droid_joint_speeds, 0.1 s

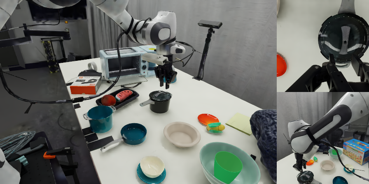R joints 19 43 -4 -81 0 126 5, 708 192 141, 3 -4 -100, -20 98 -4, 36. Camera 237 -435 519, 40 78 -47, 89 -45 0

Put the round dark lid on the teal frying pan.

[0.00, 0.00, 0.00, 0.01, 0.03, -0.02, -0.02, 0.59]
